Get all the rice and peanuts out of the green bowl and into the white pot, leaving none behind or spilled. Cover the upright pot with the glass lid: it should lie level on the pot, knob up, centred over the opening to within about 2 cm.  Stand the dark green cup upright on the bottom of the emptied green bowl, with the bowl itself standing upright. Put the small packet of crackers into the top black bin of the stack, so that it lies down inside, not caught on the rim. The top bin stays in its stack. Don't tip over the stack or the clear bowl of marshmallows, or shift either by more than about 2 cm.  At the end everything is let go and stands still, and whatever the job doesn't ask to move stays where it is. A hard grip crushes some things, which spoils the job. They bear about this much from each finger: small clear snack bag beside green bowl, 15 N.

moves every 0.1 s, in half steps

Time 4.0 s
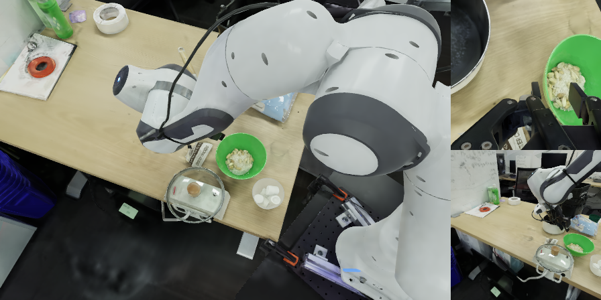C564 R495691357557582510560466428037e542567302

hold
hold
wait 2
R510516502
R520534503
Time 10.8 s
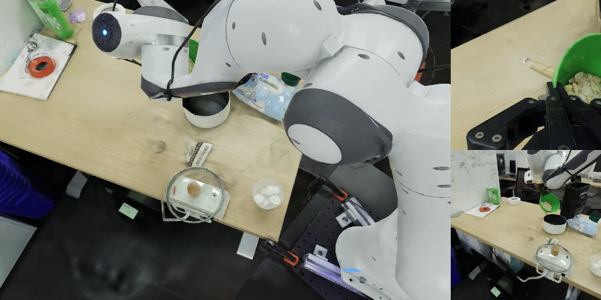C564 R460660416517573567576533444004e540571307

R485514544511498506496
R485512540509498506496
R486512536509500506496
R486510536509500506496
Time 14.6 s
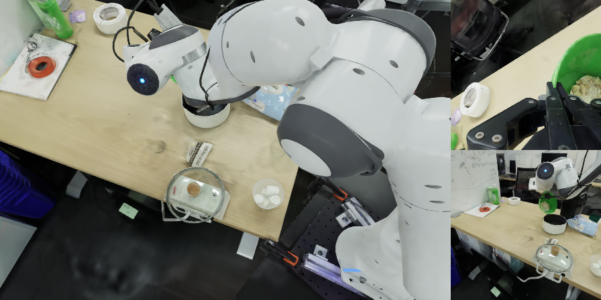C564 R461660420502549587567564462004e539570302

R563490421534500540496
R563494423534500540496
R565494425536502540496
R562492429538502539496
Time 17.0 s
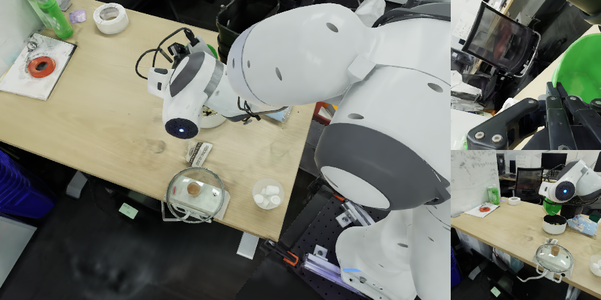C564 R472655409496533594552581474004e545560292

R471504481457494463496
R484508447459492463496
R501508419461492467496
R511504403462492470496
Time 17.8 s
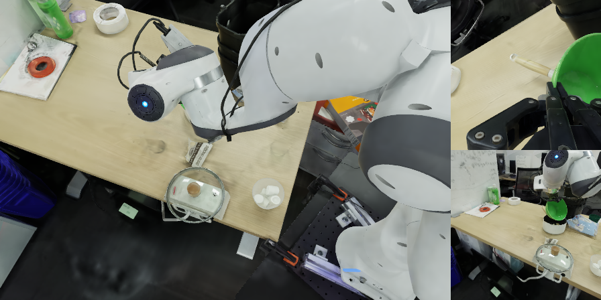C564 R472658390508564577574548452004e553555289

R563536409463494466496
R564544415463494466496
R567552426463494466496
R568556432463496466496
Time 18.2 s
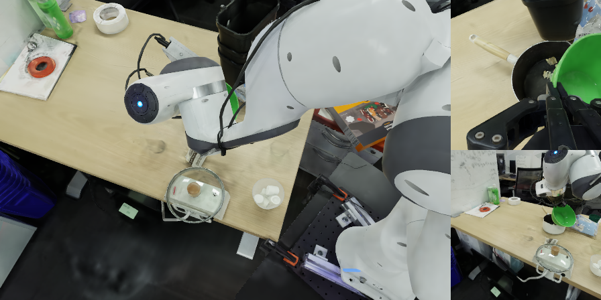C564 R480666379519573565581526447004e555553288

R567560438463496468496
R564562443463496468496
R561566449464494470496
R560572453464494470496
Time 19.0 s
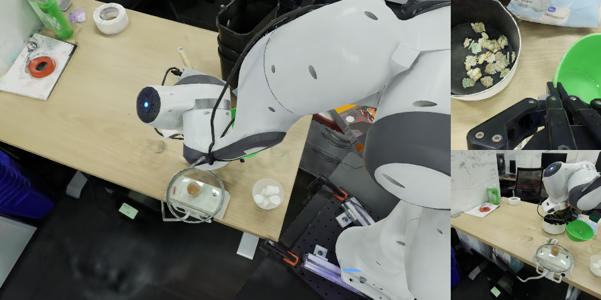C564 R499685365540582541584485448004e552555291

R535560471473496479496
R526554476479498482496
R520548479480498485496
R517546480482498487496
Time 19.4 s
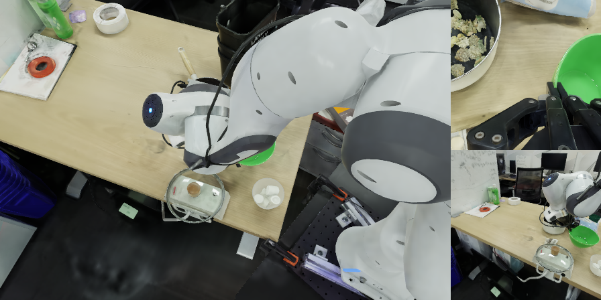C564 R504693361547581535583474450004e548558293

R510542485483498489496
R506538491487500492496
R499534494489500494496
R495530495490500496496
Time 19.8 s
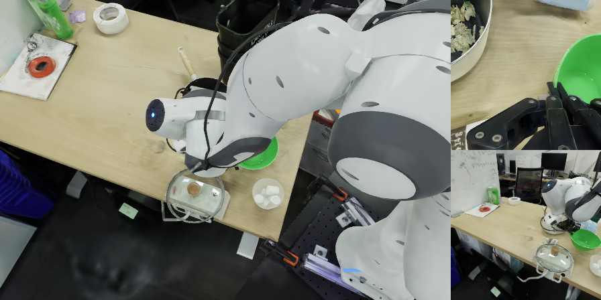C564 R506698360550581532582469452004e546560294

R492528497490500496496
R492528497492500499496
R490528498492500499496
R490530498492500499496
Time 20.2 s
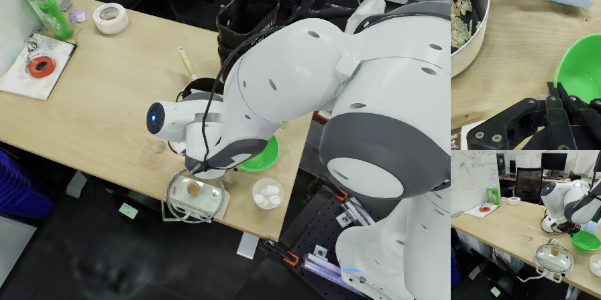C564 R507700359551580531581467452004e545561295

R488524498492500501496
R488520500492500501496
R486516500494500501496
R486512500493500503496
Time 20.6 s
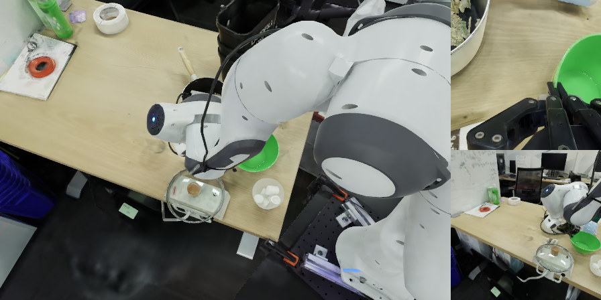C564 R507702360551580531581467452004e544562295

R486512498493500503496
R486512498493500503496
R488510500494500501496
R492508501
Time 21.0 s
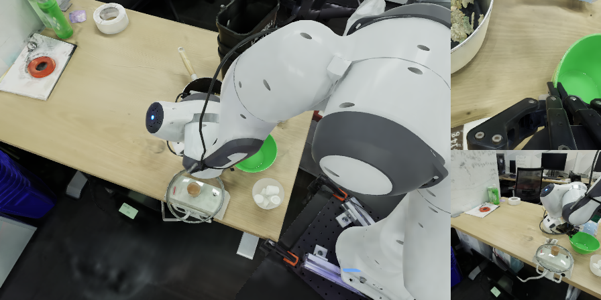C564 R506703359551581529581466452004e543563296

R496506501
hold
hold
hold
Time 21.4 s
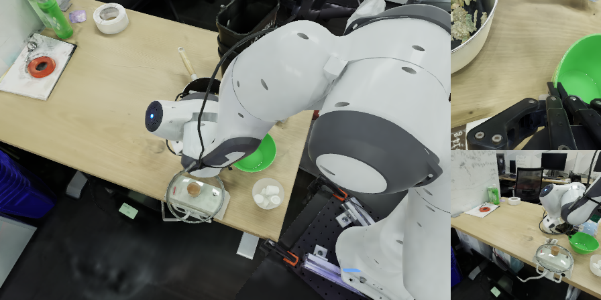C564 R505703360551581528581466453004e543564297

hold
R502500498500500500540
R502500498500500500540
R502500498500500500540
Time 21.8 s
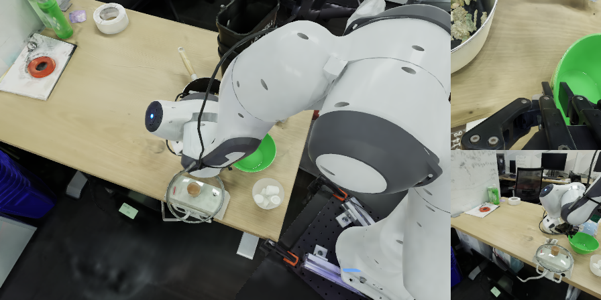C564 R505703359551581528581466453020e543564297

R502500498500500500540
R487468490502502500537
R475436482502504502527
R463414466503516507517
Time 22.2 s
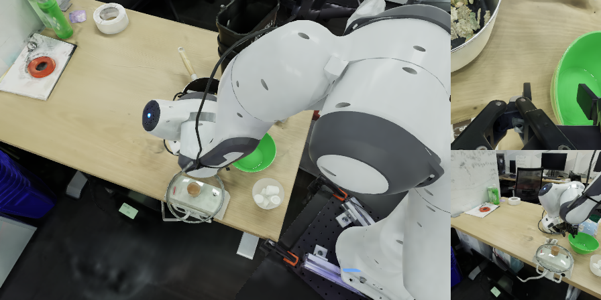C564 R503701358550582528581466452058e543563296

R461398453504530511508
R468410448508542513500
R478428448512548516500
R486448449512552516500
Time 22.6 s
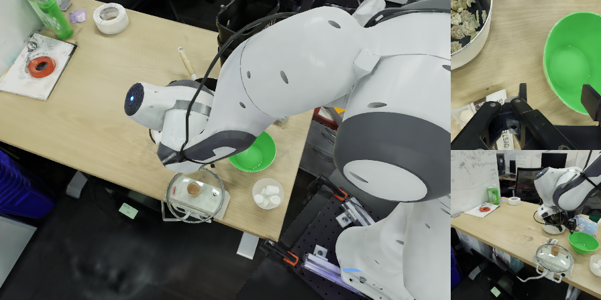C564 R496691352548586520573474437062e547559293

R490460448512554516500
R492464450512554516500
R492462450512554516500
R492462448512554516500
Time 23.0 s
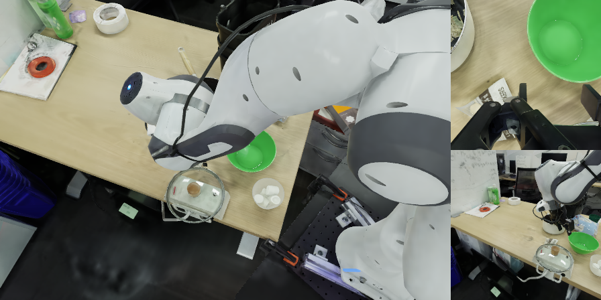C564 R492688346543590511557483420062e549557292

R493462444512554516500
R495466442512554516500
R495470441512556516500
R495474441511556518500
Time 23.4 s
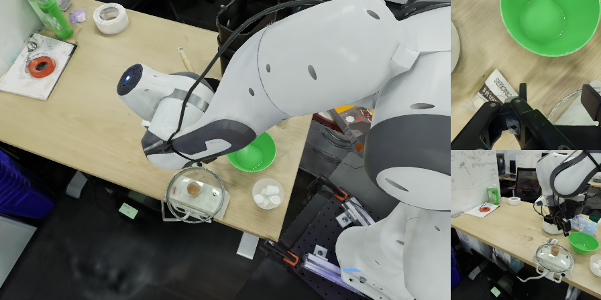C564 R489685340537593504535490407062e552555290

R495476442511554520500
R495480442511554520500
R495480442511554520500
R493482442511554520500
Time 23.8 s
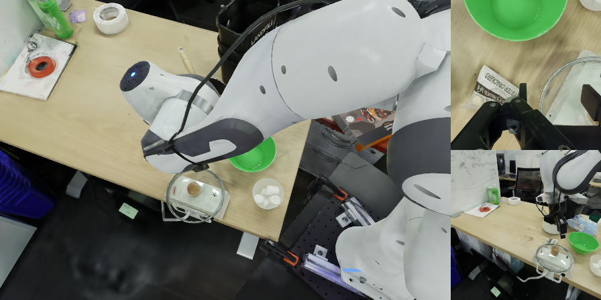C564 R485683333529596498510495401062e555553288

R493484442513554520500
R493486440513554520500
R495488441511556520500
R496488439511556520500
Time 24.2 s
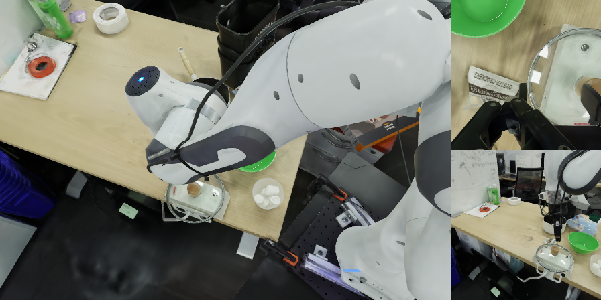C564 R481682326518598497484500401062e559551286

R497490441511554520500
R505490454508540515500
R507490457506536513500
R506490460506534513500
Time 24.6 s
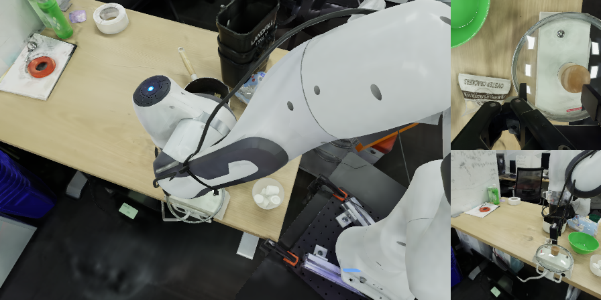C564 R479682321510599497465501406062e562549283

R504492462506534513500
R507492467507526509500
R509492467505524509500
R509492469505522509500
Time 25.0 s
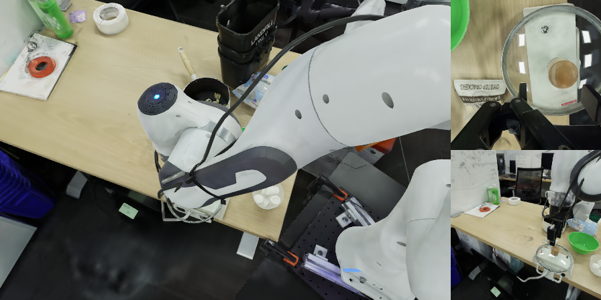C564 R477682318505600498453501411062e563548282

R509492471505522509500
R509492469505522509500
R509492471503520507500
R512492476503516505500
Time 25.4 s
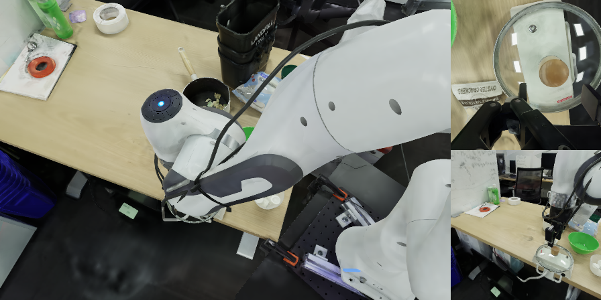C564 R476682315502600499446500416062e564548281

R513492480501510504500
R515492484502506502500
R516492486
R516492486
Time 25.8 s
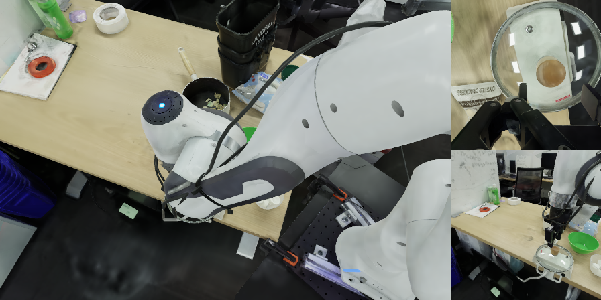C564 R476682315501600499444500417062e565547281

R516492486
R514494488
R511494492
R508496499
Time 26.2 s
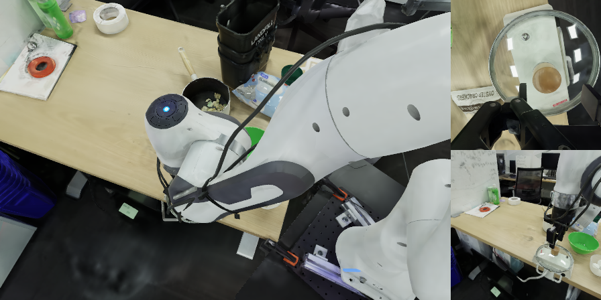C564 R477681313501600499443500418062e567547280

R503498505
R501502506
R499504506
R497504504
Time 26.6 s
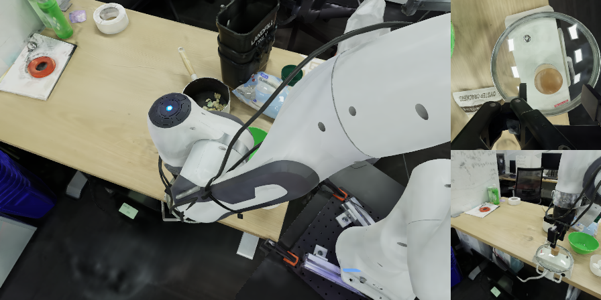C564 R478681313500600500443500418062e568546280

R497504504
R497504504
R497504504
R495504503
R496504501
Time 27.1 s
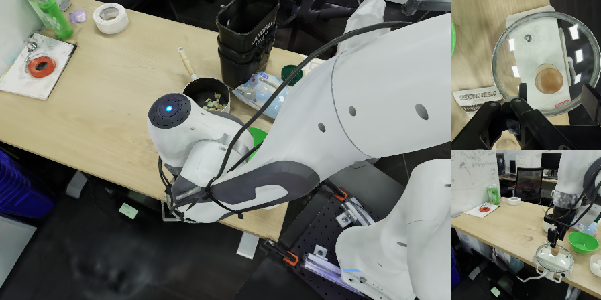C564 R478681313500600500443500418062e568546280

R496504501
R496504501
R496502501
R496502501
R496500501
R496498501
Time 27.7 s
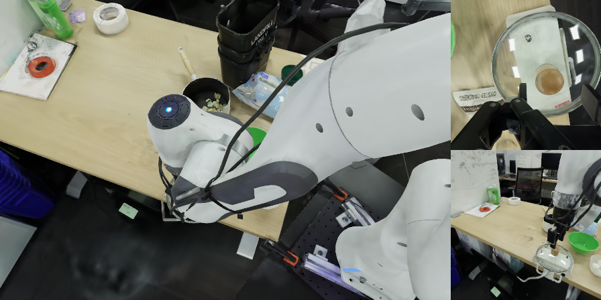C564 R478681313501600500443500418062e568546280

R496498501
hold
hold
hold
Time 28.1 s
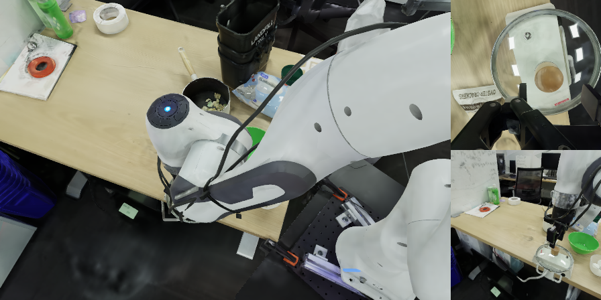C564 R477681313500600500443500418062e567547280

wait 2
R502518498
R504532499
R504542499
R502538500
R502534498
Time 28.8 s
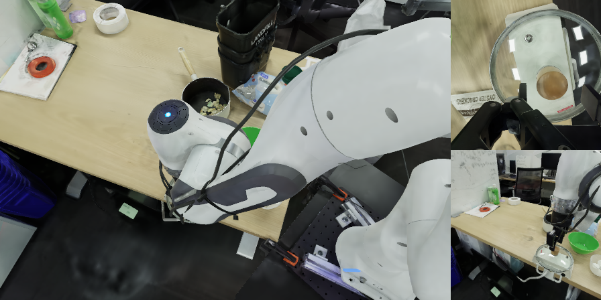C564 R478686314502600500443501418062e564548281

R500528498
R500524498
R500522498
R501522496
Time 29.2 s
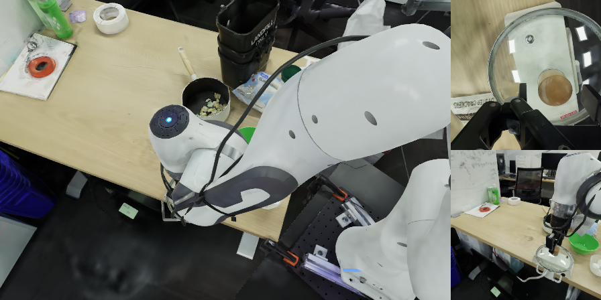C564 R478690314502600500443501418062e561549282

R501522496
R501520496
R501514496
R501508494
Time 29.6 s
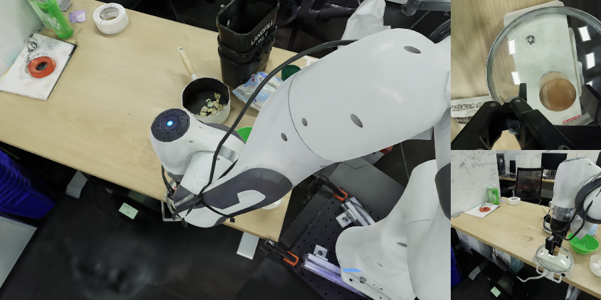C564 R478692314502600501443502418062e559550282

R501502494
R501500494
R501500494
R501500494
R503500494
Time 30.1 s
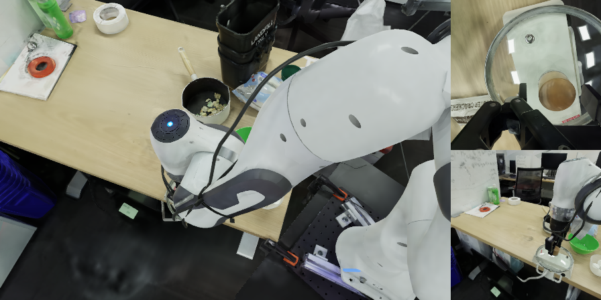C564 R477692314501600501443501418062e559550282

R505500495
R505500497
R505498497
R504498499
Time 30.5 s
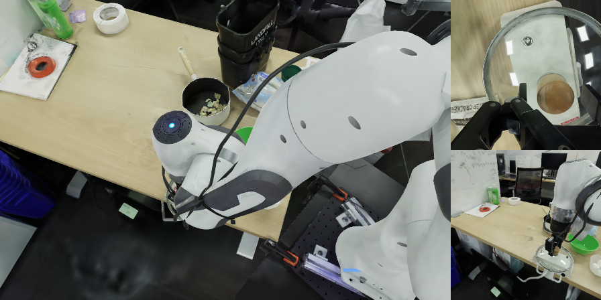C564 R478693313501600500443501418062e559550282

R502496500
R502496500
R502496502
R502496502
R502496502
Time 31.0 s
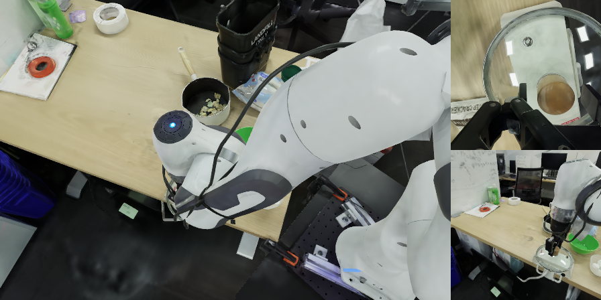C564 R478693313501600500443500418062e559550282

R502496500
R502496498
hold
hold
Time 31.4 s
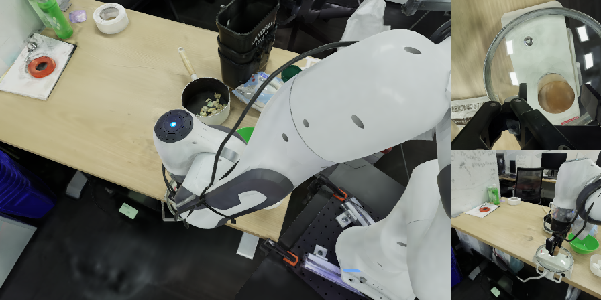C564 R478692313500600500443500418062e560550282

hold
hold
hold
R500500500500502500460
R500500500500502500460
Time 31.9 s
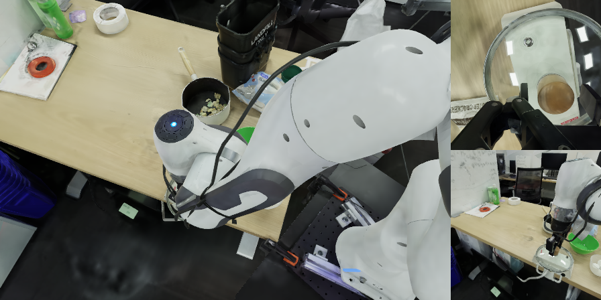C564 R478692313500600500443500418055e560549282

R500500500500502500460
R500500500500502500460
R500500500500500500461
R500500500500500500463
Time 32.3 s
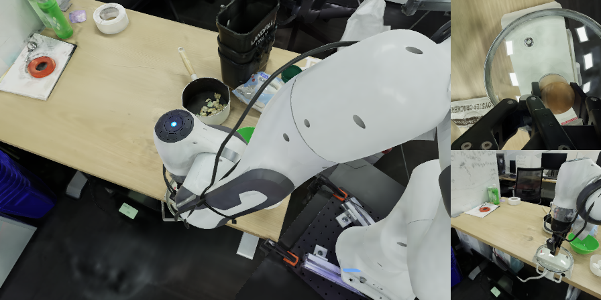C564 R478692313500600500443500418037e560549282

R499470508500506500463
R499438516500510500463
R500428538500526500490
R500426561500540500490
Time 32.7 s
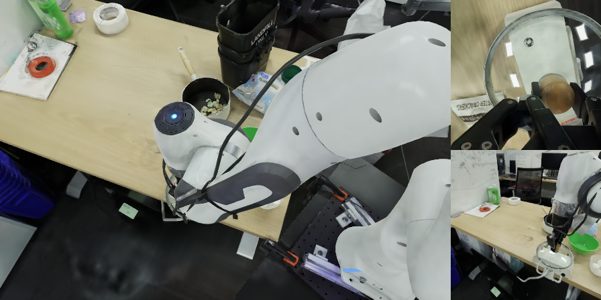C564 R478687316500600500438500422037e563548282

R500440577500550498490
R499456585500554498490
R495470584501556496490
R493476584501556496490
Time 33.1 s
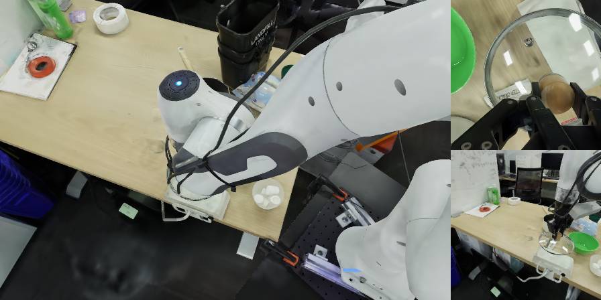C564 R480681327499600500420499440037e566547283

R489480583499556496490
R486484585499556496490
R486490589499556496490
R484494591499556496490
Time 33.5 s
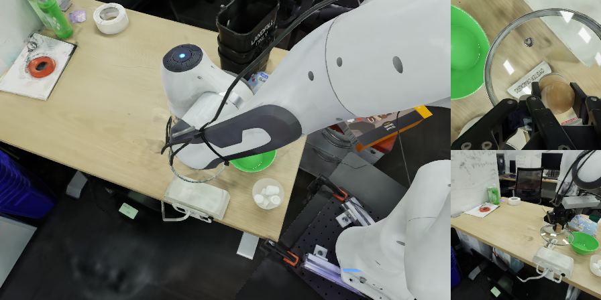C564 R481678339498600500407498464037e566548285

R483496593499558496490
R483498593499558496490
R483500593499558494490
R483502593499556494490
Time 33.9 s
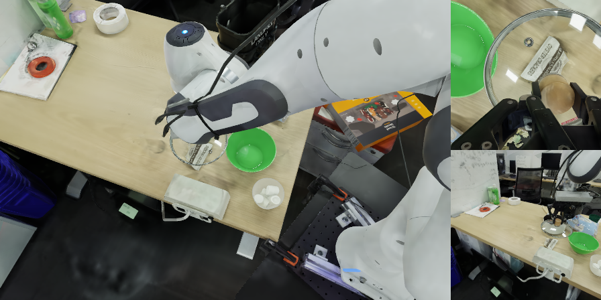C564 R481677349498600500401498488037e563549288

R483504594499556494490
R483506594499556494490
R483506594499558494490
R483508594499558494490
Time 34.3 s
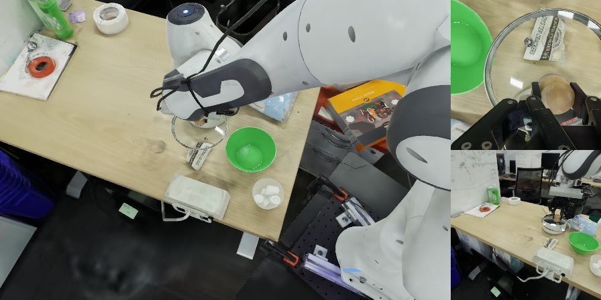C564 R481676363498600499402499519037e558552293

R483508594501556496490
R483510596501556496490
R485512597499556494490
R485512595499556494490
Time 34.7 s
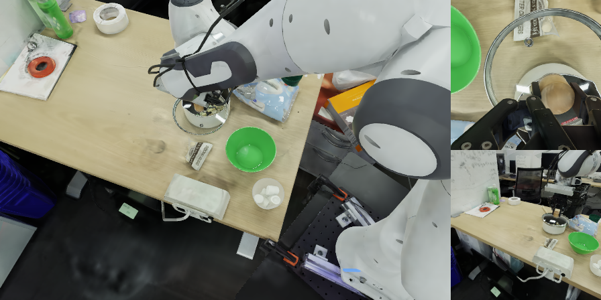C564 R481677375498600500411498545037e554556297

R482512572499542494490
R483512566499538494490
R482512560499534494490
R485510558499532496490
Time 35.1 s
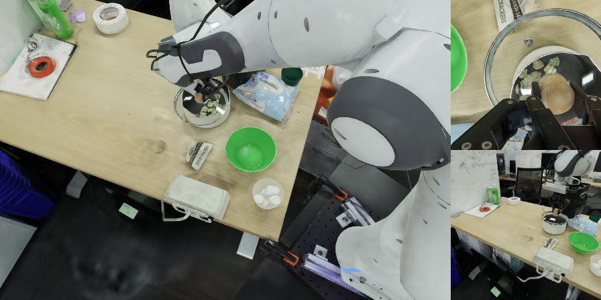C564 R481678383498600499421499561037e550560301

R486508550501526496490
R487508546501524496490
R486506538499520494490
R486506536499518494490
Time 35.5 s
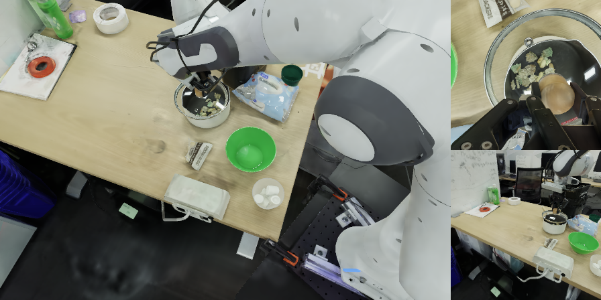C564 R481678388498600499427499569037e548562303

R486506534499518494490
R488506535501518496490
R488506535501516496490
R489506531499514496490
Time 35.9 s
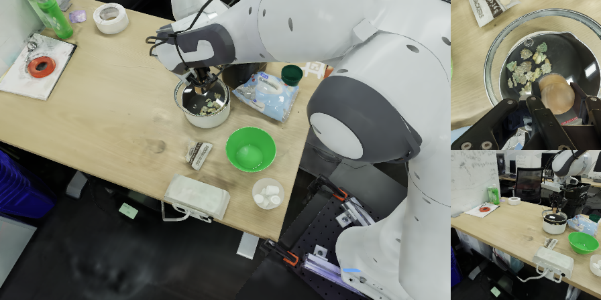C564 R481679392498600500432499574037e547564304

R488506524499510496490
R489506520499508496490
R489506517501506494490
R490504513501504494490
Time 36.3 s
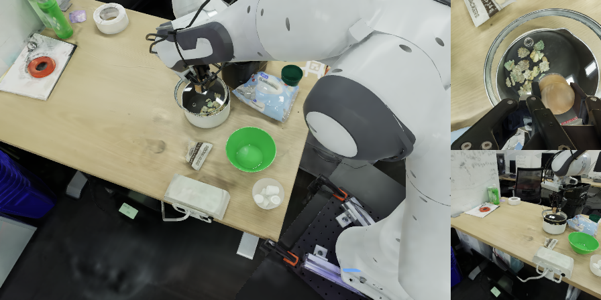C564 R481679393498600499434499575037e547565305

R490504511501504494490
R490502511501504494490
R490502511
R492502511
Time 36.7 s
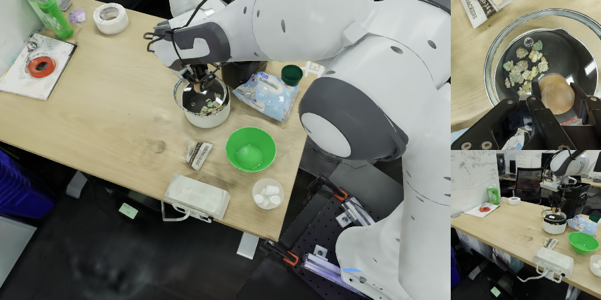C564 R480679394499600499435500576037e545566306

R495502507
hold
hold
R504498499
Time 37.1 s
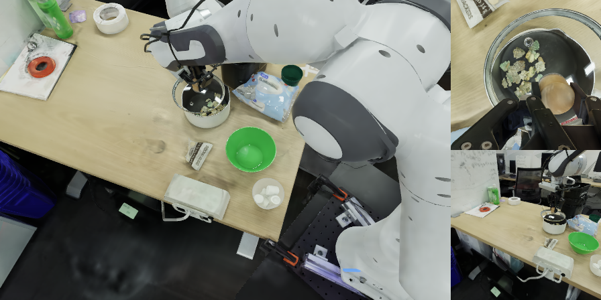C564 R479680395500600500436501577037e544567306

R506496499
R506496499
R505496497
R503498496
